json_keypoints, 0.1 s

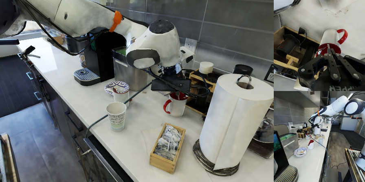R 774 -214 158, 47 5 -88, -47 86 -20, 5. Camera 249 -579 555, 52 66 -54, 79 -62 1
{"arm": {"points": [717.4, -219.7, 263.2, 780.2, -224.4, 160.3, 768.5, -202.9, 155.2]}}

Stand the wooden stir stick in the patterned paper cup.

{"arm": {"points": [696.1, -213.7, 327.9, 756.0, -213.3, 223.4, 746.3, -195.7, 219.9]}}
